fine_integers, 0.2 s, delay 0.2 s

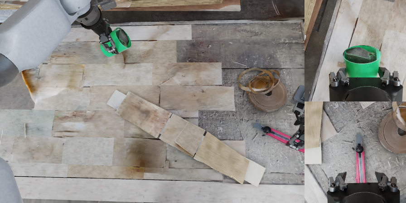R 331 -360 62, 0 0 -100, 87 -49 0, 73. L 657 208 66, 11 -16 -98, -95 -30 -5, 73. Camera 157 -2 857, 33 8 -94, 3 -100 -8
33146,-35999,6170,-27075,-15915,20,7255,65684,20774,6591,24605,-18215,2804,7276

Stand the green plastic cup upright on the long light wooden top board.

33145,-35997,6184,-27066,-15906,3,7330,65040,22434,6689,23345,-16290,6289,5470
